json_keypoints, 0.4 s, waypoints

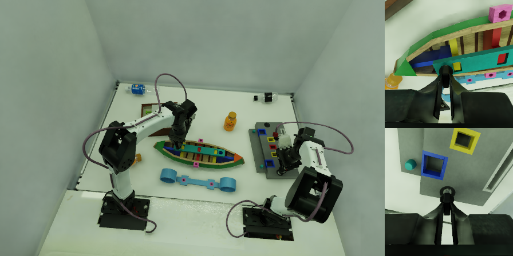R 204 -388 79, 19 7 -98, 34 -94 0, 11. L 278 103 109, 17 -6 -98, -30 -95 0, 10. Camera -195 21 944, 56 2 -83, 7 -100 2
{"right": {"points": [181.3, -395.8, 196.3, 198.6, -373.1, 78.7, 209.1, -401.9, 78.7]}, "left": {"points": [257.7, 110.2, 227.2, 273.4, 89.0, 109.2, 282.6, 117.9, 109.1]}}

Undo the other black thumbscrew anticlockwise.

{"right": {"points": [182.6, -396.0, 197.0, 201.0, -378.7, 79.2, 207.9, -397.4, 79.3]}, "left": {"points": [261.7, 99.0, 230.5, 286.4, 100.9, 112.7, 277.1, 118.6, 112.7]}}
